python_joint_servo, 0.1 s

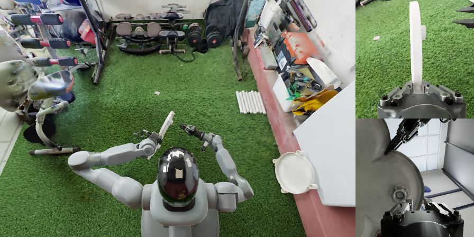R joints -47 59 5 90 -48 45 7, 506 4 480, 38 90 22, 5 -26 97, 23. L joints -20 -24 62 -136 -117 36 -64, 437 154 439, 61 -11 -79, -41 -89 -19, 18. Camera -93 -9 1641, 49 2 -87, 2 -100 -1
right.servo_j([-0.824, 1.029, 0.083, 1.570, -0.845, 0.790, 0.130])
right.gripper.move(0.023)
left.servo_j([-0.342, -0.417, 1.076, -2.372, -2.045, 0.623, -1.120])
left.gripper.move(0.018)

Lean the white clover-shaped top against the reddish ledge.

right.servo_j([-0.809, 1.046, 0.066, 1.543, -0.816, 0.792, 0.111])
left.servo_j([-0.347, -0.415, 1.082, -2.373, -2.043, 0.621, -1.116])
left.gripper.move(0.000)
